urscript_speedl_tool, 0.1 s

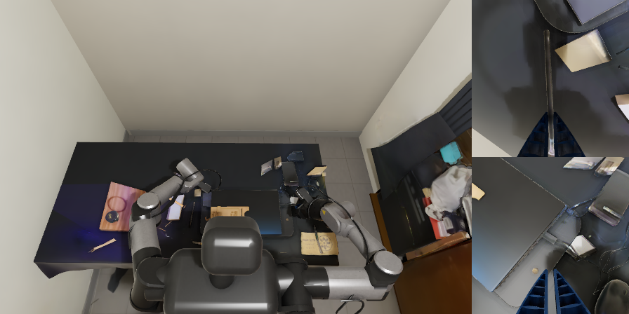R 296 1244 462, -35 85 40, 76 0 65, 6. L -242 1342 646, -13 94 30, -48 21 -85, 5. Camera 1402, 0 86 51, 100 0 0

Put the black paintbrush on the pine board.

speedl(in_tool([0.000, 0.000, 0.000, 0.00, 0.00, 0.00]), a=5) # right
rq_move(240) # right
speedl(in_tool([-0.135, 0.242, -0.061, -0.05, 0.14, 0.81]), a=5) # left
rq_move(255) # left
